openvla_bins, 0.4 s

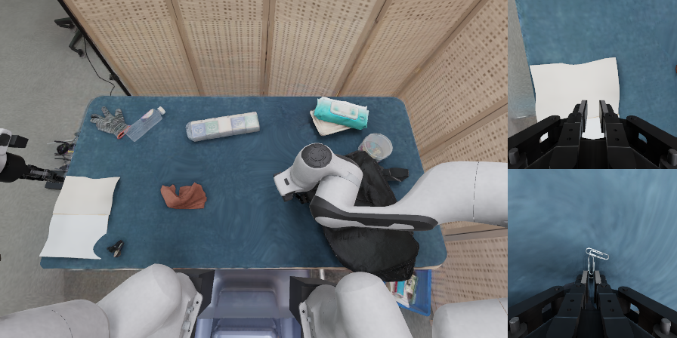R 150 85 857, -1 36 93, -36 -87 33, 6. L -615 29 704, 15 27 95, 98 6 -17, 16. Camera 851, 0 -36 -93

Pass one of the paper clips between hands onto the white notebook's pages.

101 117 95 97 119 166 0 128 128 128 128 128 128 48
